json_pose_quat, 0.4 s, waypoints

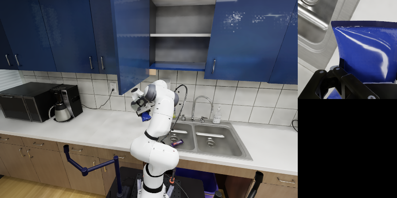R 691 202 320, 32 -21 -92, -44 83 -34, 71. Camera -556 -90 1069, 90 18 -40, 20 -98 0
{"arm": {"position": [0.691, 0.202, 0.320], "rotation": [0.131, -0.250, 0.949, -0.143], "gripper": 0.071}}

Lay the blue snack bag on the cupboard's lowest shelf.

{"arm": {"position": [0.615, 0.062, 0.399], "rotation": [0.195, -0.348, 0.892, -0.213], "gripper": 0.070}}
